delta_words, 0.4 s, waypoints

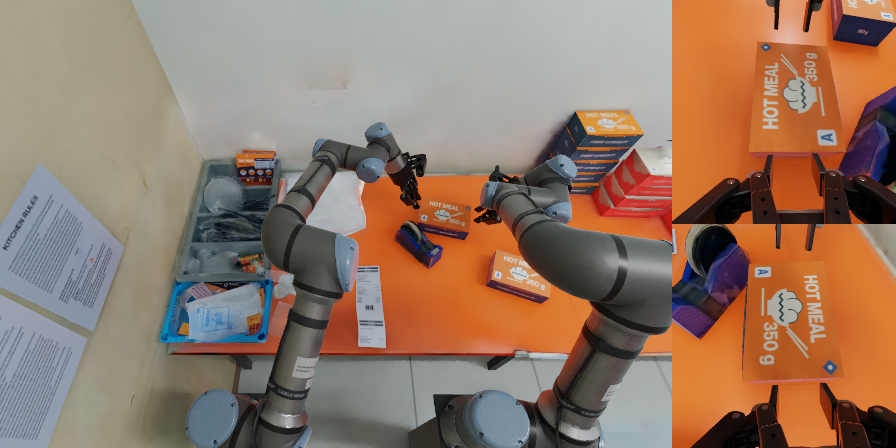R 455 1007 708, -45 88 13, 27 0 96, 43. L 256 1009 770, 50 83 -24, -27 -12 -96, 42. Camera 1090, -2 83 56, 100 3 0

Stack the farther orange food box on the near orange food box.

R left 9 down 37 away 2 tipaway 0 close 1 L right 10 down 38 near 3 tipaway 0 open 1
